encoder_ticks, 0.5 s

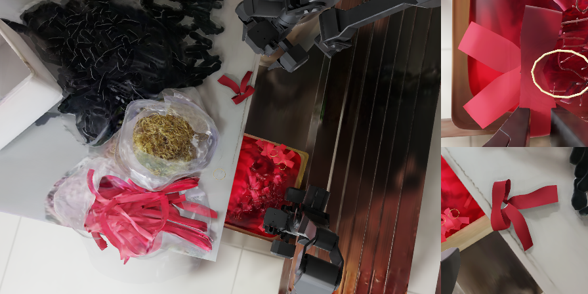R joints -37 53 48 -61 -16 -30, 176 -264 158, 28 39 -88, 81 -59 -1, 86. L joints -35 134 49 -9 -15 -97, 6 104 -159, 27 1 -96, -4 -100 -2, 7. Camera 182 84 1322, 2 -10 -99, -97 -23 0
1626,2646,2599,1349,1865,1704,86,1654,3567,2603,1951,1872,949,7

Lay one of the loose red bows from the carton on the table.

1626,2646,2599,1349,1865,1704,86,1733,3306,2672,1656,1871,1089,0
